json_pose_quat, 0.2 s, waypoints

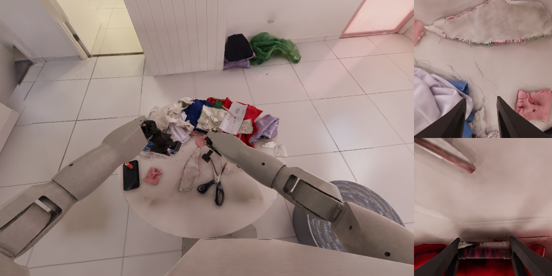R 560 7 17, 19 -17 -97, 68 74 0, 54. L 498 263 127, -9 -25 -96, -94 35 0, 35. Base. Head 0 62. Camera 162 60 894, 47 2 -88, 0 -100 -2
{"right": {"position": [0.560, 0.007, 0.017], "rotation": [0.119, 0.360, 0.924, -0.044], "gripper": 0.054}, "left": {"position": [0.498, 0.263, 0.127], "rotation": [0.110, 0.567, -0.813, 0.075], "gripper": 0.035}, "base": [0.000, 0.000, 0.000], "head": [0.000, 1.081]}

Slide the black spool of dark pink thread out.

{"right": {"position": [0.556, 0.009, 0.017], "rotation": [0.117, 0.359, 0.925, -0.043], "gripper": 0.047}, "left": {"gripper": 0.036}}
